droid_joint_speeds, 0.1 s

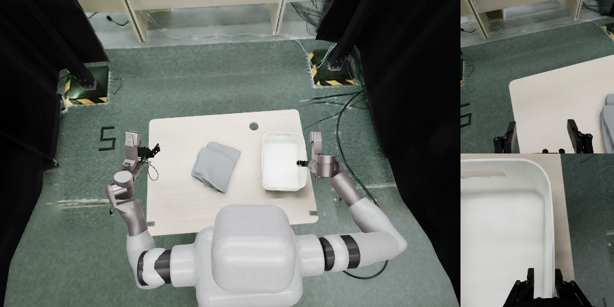R joints 1 56 -22 -103 96 47 -43, 391 -331 72, 35 6 -93, -12 -99 -11, 27. L joints 7 19 -21 -117 5 54 -41, 472 353 234, 80 -17 -58, -23 -97 -3, 70. Camera 22 39 1296, 34 -2 -94, -7 -100 0

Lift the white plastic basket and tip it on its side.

[0.05, -0.01, 0.00, 0.04, 0.07, 0.06, -0.06, 1.00, 0.00, 0.00, 0.00, 0.00, 0.00, 0.00, 0.00, 0.00]
